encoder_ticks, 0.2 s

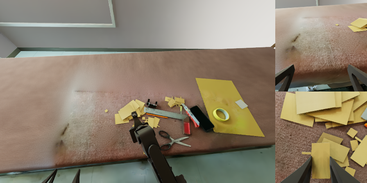R joints -39 -1 29 -67 -19 -4 79, 564 -24 48, 35 20 -92, 40 -91 -4, 32. L joints -16 -13 9 115 14 -4 -31, 376 291 76, 94 -1 -35, -2 -100 -3, 99. Camera 426 -17 658, 55 -2 -84, -1 -100 1
1604,2038,2373,1280,1832,2008,2947,32,1869,1901,2156,3355,2208,2003,1692,99

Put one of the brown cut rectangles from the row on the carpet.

1584,2028,2394,1279,1819,2048,2945,27,1869,1901,2156,3355,2208,2003,1692,99
